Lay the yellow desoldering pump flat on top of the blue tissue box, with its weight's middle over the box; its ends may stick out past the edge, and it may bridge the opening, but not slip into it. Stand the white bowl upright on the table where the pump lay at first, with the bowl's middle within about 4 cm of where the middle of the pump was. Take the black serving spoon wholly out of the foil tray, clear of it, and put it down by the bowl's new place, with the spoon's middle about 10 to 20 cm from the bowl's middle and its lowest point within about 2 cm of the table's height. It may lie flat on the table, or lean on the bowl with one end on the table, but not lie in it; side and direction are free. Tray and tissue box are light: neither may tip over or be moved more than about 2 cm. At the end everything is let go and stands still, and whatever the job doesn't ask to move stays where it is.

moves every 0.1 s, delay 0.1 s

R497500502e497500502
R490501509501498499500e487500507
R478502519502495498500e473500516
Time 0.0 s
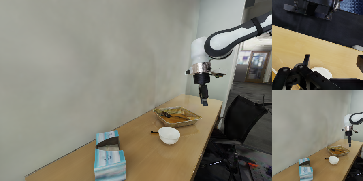C513 R590555390510596476458482411089e675458336

R463505532504492497500e454503526
R448510545506488495500e435507536
R436518554507486493500e419514544
R426529559507484492500e407524550
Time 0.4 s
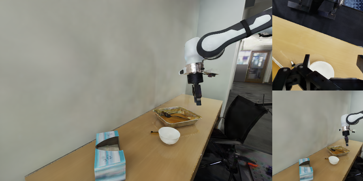C513 R582556396513597479463485408089e666459341

R420539562506482491500e400536552
R417549561506481491500e398548552
R417557557506480491500e400559548
R421562551506481491500e407567543
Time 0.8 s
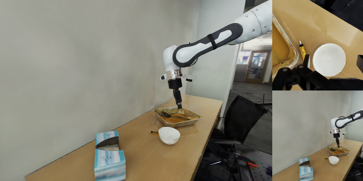C513 R562567411522597488477493403089e643466354

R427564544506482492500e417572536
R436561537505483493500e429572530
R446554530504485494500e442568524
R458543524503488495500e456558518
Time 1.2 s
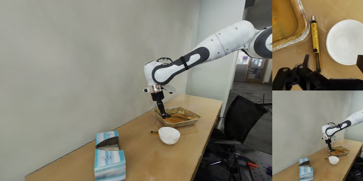C513 R544586421530595496494498400089e621482363

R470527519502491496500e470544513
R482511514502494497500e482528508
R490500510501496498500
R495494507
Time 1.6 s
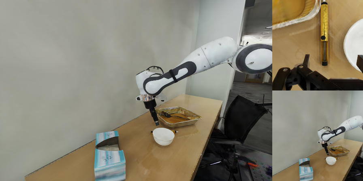C513 R535598425533594500501500400089e612494367

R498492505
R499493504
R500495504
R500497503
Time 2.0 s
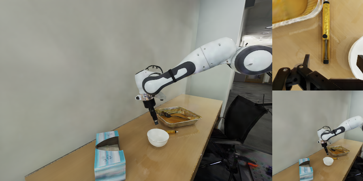C513 R535596426533594501502500400089e611495367

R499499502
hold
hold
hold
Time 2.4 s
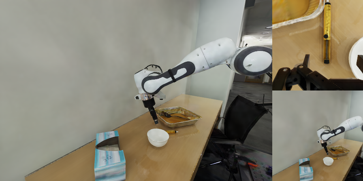C513 R534596426534594502504500400089e611496368

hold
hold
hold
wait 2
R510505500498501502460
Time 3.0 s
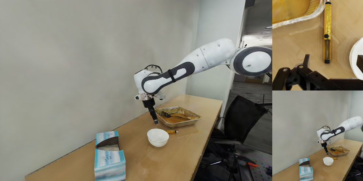C513 R534596426534594501504500400089e611496368

R518510500495501503460
R529518500492501505460
R536523499489501508464
R537527496489502510474
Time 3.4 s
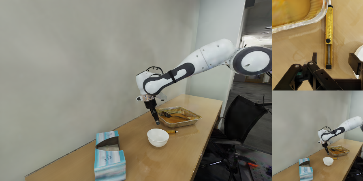C513 R539599428534594498504496400059e613496370

R536528493489502510484
R527529490492502508494
R517531488495502507500
R508527487497501505500
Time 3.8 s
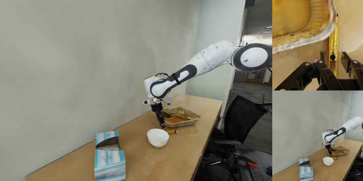C513 R548609430529595489503487401038e617493374

R502523488499501505500
R499517491499502504500
R498513494499502504500
R499510496500502504462
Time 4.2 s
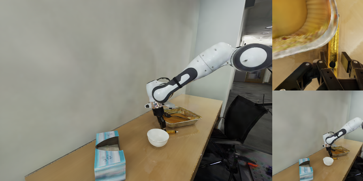C513 R550614428528595487504486401038e617493374

R498508497500502504462
R498506497500502504466
R499505497500502504477
R499504497500502504481
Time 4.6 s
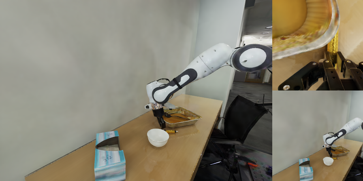C513 R550616427528595487504486401019e617494375

R499504497500502504481
R500487495500502503481
R501470494
R503448493
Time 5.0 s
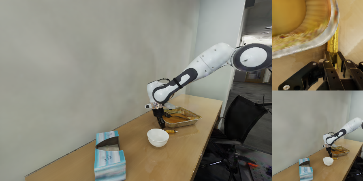C513 R549615427525596487503486401019e618492374

R503428492
R506415489
R507410487
R508434488
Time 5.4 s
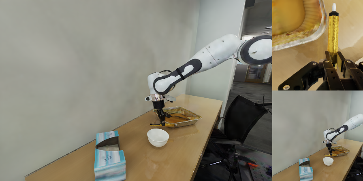C513 R547599427523597488503487401019e622486371

R507459491
R507482493498500497490
R507495495498500497490
R506498495498500497490
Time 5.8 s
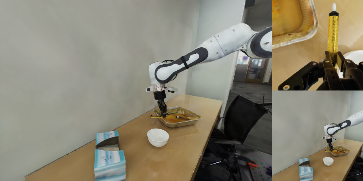C513 R548586425522597488503487401019e626481368

R505497496498500497490
R503496498
R501496499
R499496501
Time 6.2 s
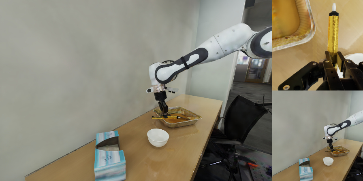C513 R550586424525596486503485401019e626481368

R498496502
R498497502
R498499502
R499501502
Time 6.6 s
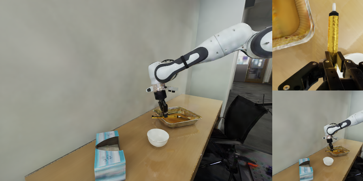C513 R549585424525596486503485401019e626481368

R499502501
R500502501
R499502501
hold
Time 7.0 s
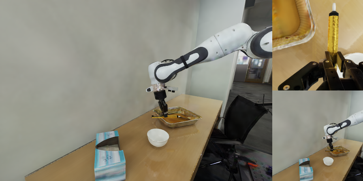C513 R549585424525596486503485401019e626481368

hold
hold
hold
hold
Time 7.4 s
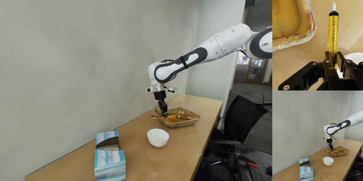C513 R549585424525596486503485401019e625481368

hold
R495499493500494500490
R488498486500488500490
R481497478501481500490
R475496473501476500490
R474496472502473499490
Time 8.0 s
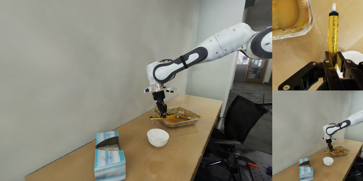C513 R545585420525596488514484402019e624481366

R474496473502472499490
R474496475502472499490
R474496477502471499490
R474496478502471499490
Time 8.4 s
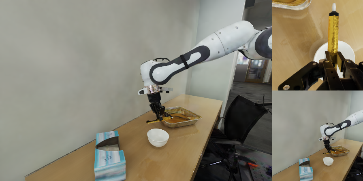C513 R537584410527596495541484410019e621482362

R474497478503471499490
R473497477503471500490
R473497477502471500490
R471496477502471500490
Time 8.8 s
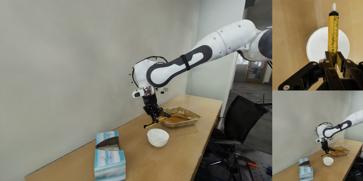C513 R529583401528596503564484425019e618483359

R470496477502472500490
R470497477502472500490
R470497476502471500490
R469497476502471500490
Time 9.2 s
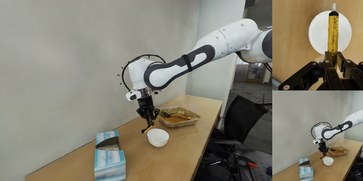C513 R521582392525596510583484446019e615484356

R469497476503471501490
R468497476503471501490
R467498476502471501490
R465498476502471502490
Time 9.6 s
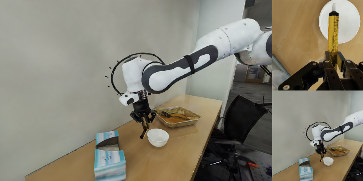C513 R513581384522596517594483471019e613486353

R464498476502471502490
R463499476502471503490
R462499475501471503490
R461500474501470503490
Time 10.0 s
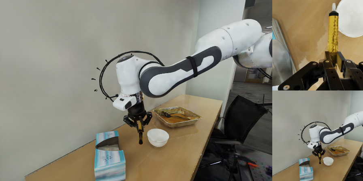C513 R505580375517596523598483499019e610489350

R461500474501470504490
R460500474501470504490
R460500473501471504490
R460500473501471504490
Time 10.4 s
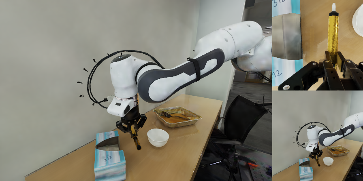C513 R497580366510596526595483527019e607492347

R460501472501471504490
R459502472501470504490
R459503471500470504490
R459504471500471504490
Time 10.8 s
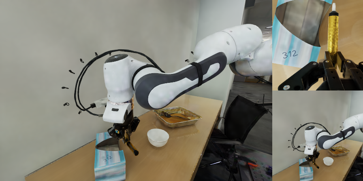C513 R488581358502596527584483552019e604495345

R459505471500472504490
R461511473500481504490
R463517475500488504490
R471521484500494504490
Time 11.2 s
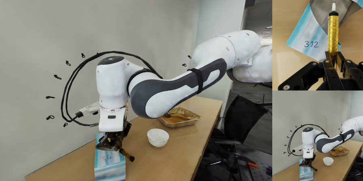C513 R480583349496596526569484571019e601501342

R478522492501497503490
R484517499501498503490
R487511502501498504490
R488505502501498504490
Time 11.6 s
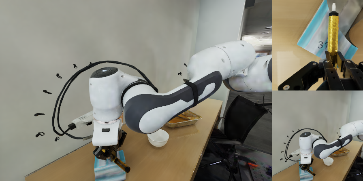C513 R476590346495596526567484572019e597507340

R489503501500498504490
R490503500500498504490
R490504500500498504490
R490504500500498504531
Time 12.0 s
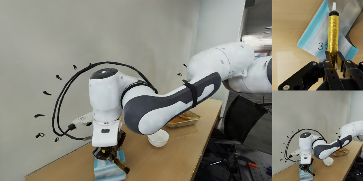C513 R476591346495596526567484572019e597508340

R490505500500498504531
R490504500500498504530
R490501501501498504521
R490486501501499504511
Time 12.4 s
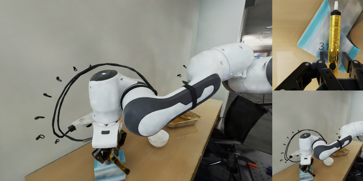C513 R476592346495596526567484573044e597509340

R490471501501499504500
R490456501501498504500
R494444500501498503500
R498454498
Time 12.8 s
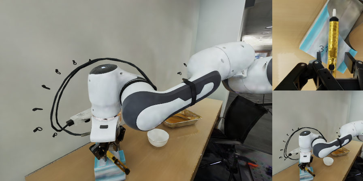C513 R474586347493596526567485573050e597508340

R500469497
R501485496
R501495497
R501498497
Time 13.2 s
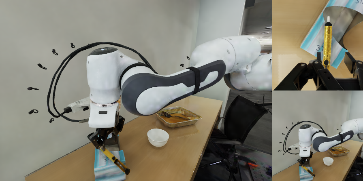C513 R473577347492596527567485573050e598506339

R500498497
R500498498
R501498499
R501498501
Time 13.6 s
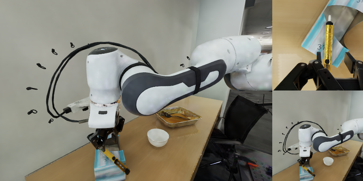C513 R473577346492596527566485573050e598506339

R501498502
R501499502
R501499502
hold
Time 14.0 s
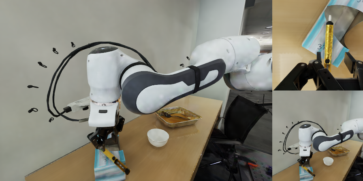C513 R473576346491596526566486573050e598506340

hold
hold
hold
hold
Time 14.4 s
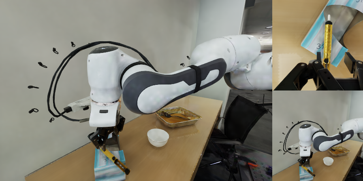C513 R474576346492596527566485574050e598505340

hold
R498501500
R498501500
hold
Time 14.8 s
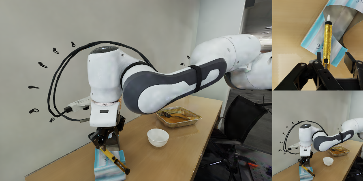C513 R474576346492596527566485574050e598505340

hold
hold
R500500500500502500500e499502499
R501500502499503501500e501497501
R504499504499506502500e505490503
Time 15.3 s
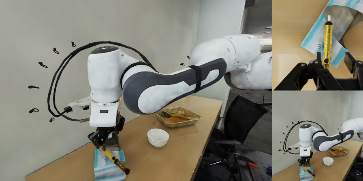C513 R474576346491596527566486574050e598505340

R508499508498509504500e510481506
R514499513497512505500e516472509
R522498519496516505500e522462510
R531499524494520506500e529455511
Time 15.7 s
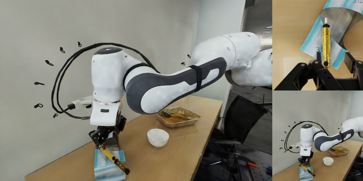C513 R474577349489596526572490568050e600501342

R540499530493524507500e535449511
R549500536492528508500e542445511
R559501541491531508500e548443509
R568502545490534509500e554443507
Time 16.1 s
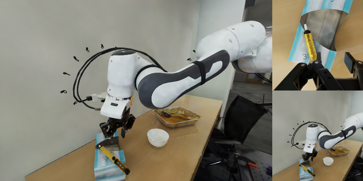C513 R482577358486596523586500551050e608490345

R575502546490537509500e558445504
R582502546489539510500e562447500
R586502544489540511500e564451497
R587502541489540512500e564456494
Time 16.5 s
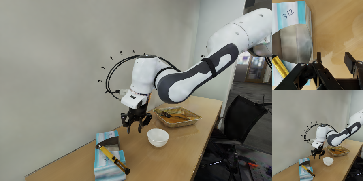C513 R500580374485597520598512516050e621477348

R587501536489540512500e564461492
R583501530489538512500e561467490
R577500524490536511500e556473489
R568499519491532510500e550478488
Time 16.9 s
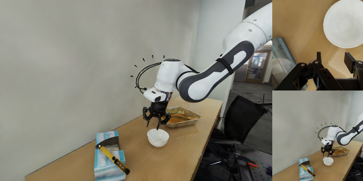C513 R524582387482597517595522476050e637467348

R556498513493527509500e543483489
R542496509494521508500e534488490
R526494504496515507500e524492493
R511493501497509505500e514495495
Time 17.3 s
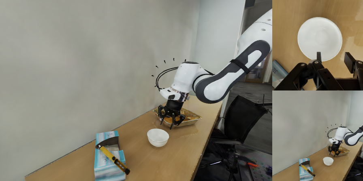C513 R542584392479596516583526452050e649462345

R501492500498505503500
R495493500498503503500
R492493501499502502500
R492493502
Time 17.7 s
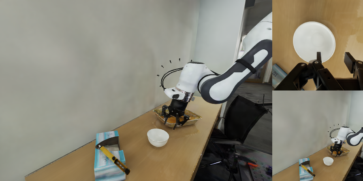C513 R546584392478596516580527447050e652461344

R491493502
R492494502
R492495502
R494497501
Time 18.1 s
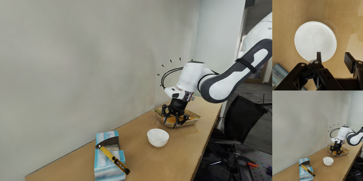C513 R545583392477596516579528446050e652461344

R496499500
R498501500
R499502500
R500503500
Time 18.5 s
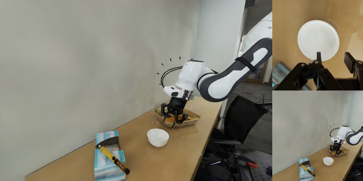C513 R544582392476596516579529446050e652461344

R500503500
R500503500
R500502500
hold
hold
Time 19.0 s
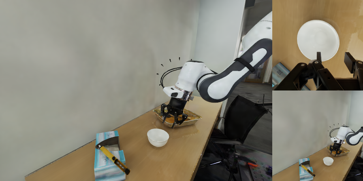C513 R544582392477596516579528446050e652461344

hold
hold
hold
hold
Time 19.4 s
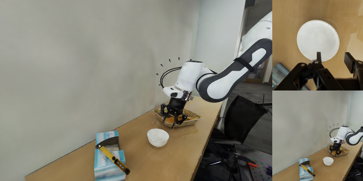C513 R544583392477596516579528446050e651461344

R500509500
R500519500
R499531500
R497540501
R496545502
R496547502
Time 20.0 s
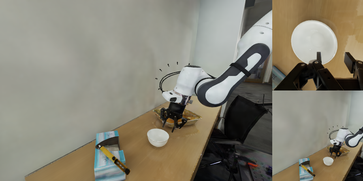C513 R544590392479597515580526446050e647462346

R497543502
R498538501502500503500
R498529501502501503500
R498522500501501503500
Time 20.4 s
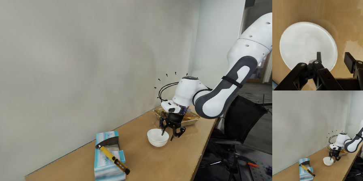C513 R544603392479597514580525446050e639466350

R498515500501501503460
R498510500501501503460
R497505501502501503460
R497502501502501503464
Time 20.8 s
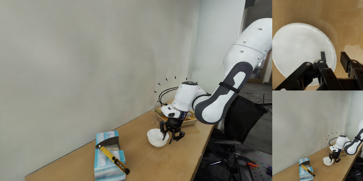C513 R544608392480597514580525446030e635468351

R497501501502501503475
R497500500501501503485
R497500500501501503495
R498501500501501503495
